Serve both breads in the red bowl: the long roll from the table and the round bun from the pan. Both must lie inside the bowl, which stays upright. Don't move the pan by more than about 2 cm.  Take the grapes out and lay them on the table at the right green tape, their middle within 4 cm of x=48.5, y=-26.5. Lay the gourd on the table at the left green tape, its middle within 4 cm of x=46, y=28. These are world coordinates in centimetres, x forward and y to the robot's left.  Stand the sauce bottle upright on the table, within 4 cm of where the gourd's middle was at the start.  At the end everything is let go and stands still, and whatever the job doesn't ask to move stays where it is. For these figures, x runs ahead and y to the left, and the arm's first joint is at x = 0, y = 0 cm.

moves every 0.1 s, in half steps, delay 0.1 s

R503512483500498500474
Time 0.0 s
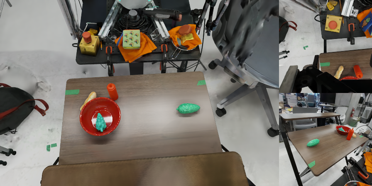C564 R447617400492599507600508496088e495530505

R507524465500498500474
R513552429499496498477
R521574399498494497487
R528594371498492497500
R529604356499490496500
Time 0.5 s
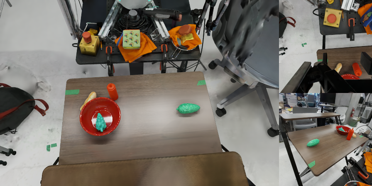C564 R448624392492600505600508500061e493528498

R526606345499490496500
R523604340498488494500
R522604339498486494500
R520604337498484494500
R520606337498482494500
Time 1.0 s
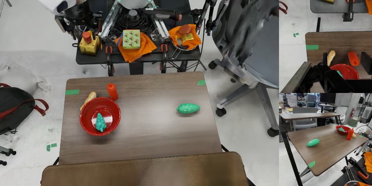C564 R455643368494600503600505508061e488526469

R521606334498480494500
R521608334498482494500
R521610334498482494500
R520610337496484495500
R519608338496484495500
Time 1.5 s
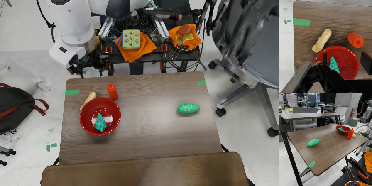C564 R460663342497600502598502518061e488535439

R518600354496486495500
R514590366496490495500
R507572391496492495500
R504556410495496496500
R500536436495498496500
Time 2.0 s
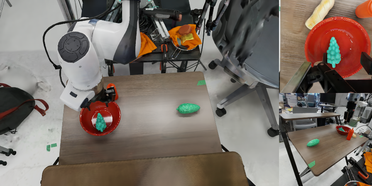C564 R464680321498600502597501525061e488550418

R499524454496498495500
R499510468496500495500
R500502476496500495500
R500496483496500495500
R501494484
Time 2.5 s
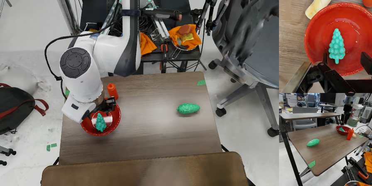C564 R464685316498600502597502526061e487556413

R501496487
R502496489
R500498490
R500498493
hold
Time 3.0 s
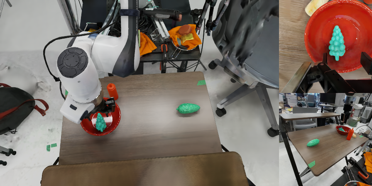C564 R464684315500600500597500526061e487556413

hold
hold
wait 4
R500522503500500500495
R498546504500502500495
R498574504
